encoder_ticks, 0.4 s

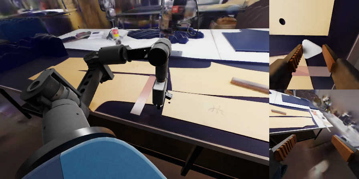R joints 82 1 -110 94 101 3, 336 -488 394, 90 0 -44, 14 -95 29, 68. L joints -22 46 -100 -103 98 -2, 391 322 44, 1 -1 -100, -82 -57 0, 35. Base. Head 54 42. Camera 80 44 486, 41 66 -63, 81 -58 -8
2978,2058,793,3119,3200,2079,68,1801,2573,914,872,3165,2027,35,0,0,2048,2661,2525

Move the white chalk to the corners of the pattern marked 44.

2978,2058,793,3119,3200,2079,68,1786,2534,791,845,3160,1959,32,0,0,2048,2661,2525
